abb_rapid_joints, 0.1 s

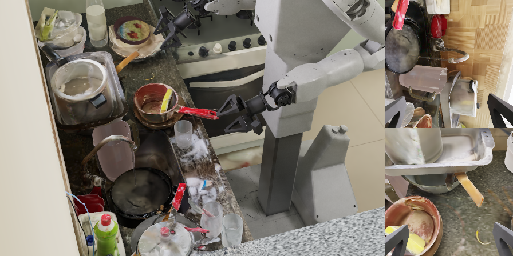R joints 24 -20 5 129 -32 -46 -24, 454 -239 401, 81 0 -59, 0 -100 -1, 89. L joints -42 -9 9 -132 87 13 -19, 370 249 395, 94 1 -35, 35 -3 94, 89. Torso joints -42. Base. Head 0 42. Camera 929 1658 1894, -21 -67 -71, -95 30 0
T_ROB_R: MoveAbsJ [23.7,-20.5,4.7,129.5,-31.6,-46.1,-24.2], vmax, fine, tool0;
T_ROB_R: g_MoveTo 89.5;
T_ROB_L: MoveAbsJ [-42.0,-9.3,8.8,-132.4,87.4,13.3,-19.1], vmax, fine, tool0;
T_ROB_L: g_MoveTo 89.1;
Set_torso [-42.2];
Set_base [0.0,0.0,0.0];
Set_head [0.0,42.1];

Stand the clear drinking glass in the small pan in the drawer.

T_ROB_R: g_MoveTo 89.2;
T_ROB_L: g_MoveTo 88.9;
Set_base [9.4,-3.6,0.0];
